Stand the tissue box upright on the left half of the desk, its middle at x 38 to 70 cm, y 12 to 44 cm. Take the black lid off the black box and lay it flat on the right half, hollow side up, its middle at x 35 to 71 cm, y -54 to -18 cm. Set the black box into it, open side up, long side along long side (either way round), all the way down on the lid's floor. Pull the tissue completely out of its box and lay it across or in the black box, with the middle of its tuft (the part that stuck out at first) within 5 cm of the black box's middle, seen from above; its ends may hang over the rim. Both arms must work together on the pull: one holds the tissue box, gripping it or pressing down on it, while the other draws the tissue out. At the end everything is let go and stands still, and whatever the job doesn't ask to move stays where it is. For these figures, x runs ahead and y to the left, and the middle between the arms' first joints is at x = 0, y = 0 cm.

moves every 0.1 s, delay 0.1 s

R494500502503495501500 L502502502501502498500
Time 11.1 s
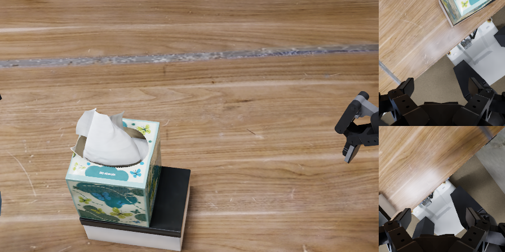C555 R559651333499600496576498435085 L432648327499600499579500438085

R489500504506490502500 L504505505502504496500
R473502509513476505500 L508511510503510490500
R462504513519467507500 L510515514504513487500
R449509517525456510500 L515522520507520480500
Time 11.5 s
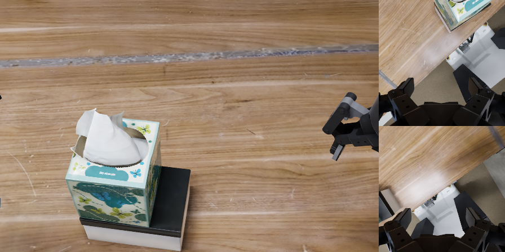C555 R551651336493599509589510456085 L434651331509600503572495430085

R444511518527452510500 L518526524508523477500
R441516519528449511500 L520531527509527473500
R440518518529449511500 L521531528509527473500
R441524518529450511500 L521532527510527472500
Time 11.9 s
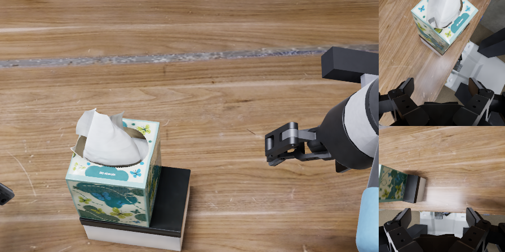C555 R531655343466589530594528521085 L441660341541591507544488411085

R441526517529450511500 L522531527510527473500
R441532517528450511500 L521530526509527474500
R441534516528449511500 L520529525509526475500
R445537514526453510500 L516524521507522478500
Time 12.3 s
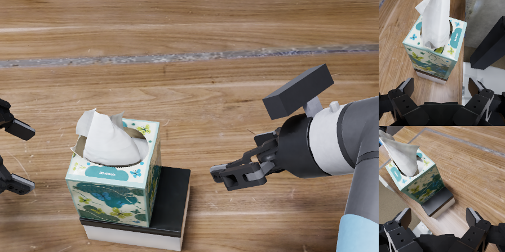C555 R512663348438573530563522575085 L448668350566575501512491401085

R450536512524457509500 L513520518506518481500
R464528508517469507500 L509513512504512487500
R475520505512479505500 L506510508503508491500
R489509502505491502500 L503505503501504496500
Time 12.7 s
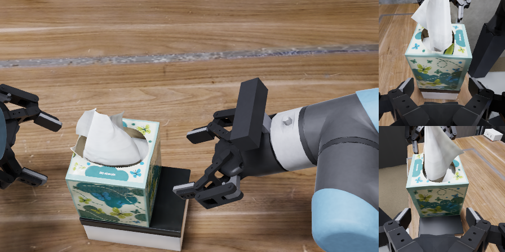C555 R496674352419558512516501599085 L452675357581559491489500401085

R494505500502496501500 L501503501
hold
hold
hold
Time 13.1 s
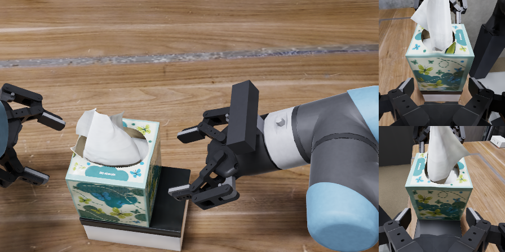C555 R494675352419557511512499599085 L452675357581557490487500401085

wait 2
R495503500 L504503500
R491506502499501500500 L509505500
R486510503 L514509499
R484512502 L516511498
R486510501 L514510498
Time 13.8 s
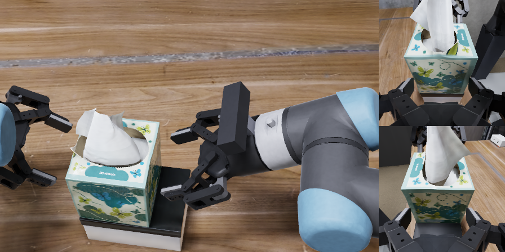C555 R491678353419557511513500599085 L455677357581557490488500401085

R490508500 L511507498
R493506500 L508506498
R493506500 L508506498
R495504500 L506504498
